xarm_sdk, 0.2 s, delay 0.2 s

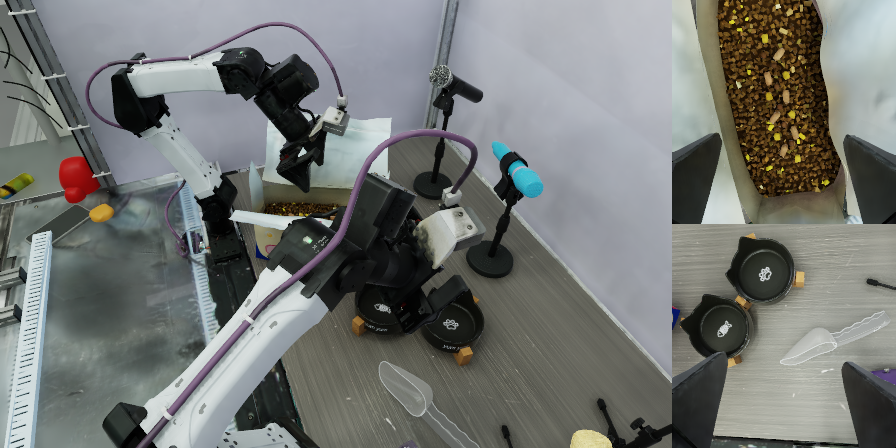R 252 -214 319, 78 7 -62, 2 -100 -9, 86. L 216 174 246, 50 -37 -79, -58 -81 1, 86. Camera 8 -529 843, 24 65 -72, 94 -34 0
right.set_servo_cartesian([252.4, -213.7, 318.7, -171.3, -51.1, -5.9])
right.set_gripper_position(842)
left.set_servo_cartesian([216.0, 174.4, 245.8, 179.2, -38.3, -35.1])
left.set_gripper_position(845)

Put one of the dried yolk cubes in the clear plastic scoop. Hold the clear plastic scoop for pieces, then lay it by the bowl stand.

right.set_servo_cartesian([260.3, -228.2, 331.9, -178.0, -52.1, 2.9])
right.set_gripper_position(850)
left.set_servo_cartesian([217.0, 174.3, 246.4, 179.3, -38.5, -35.1])
left.set_gripper_position(850)
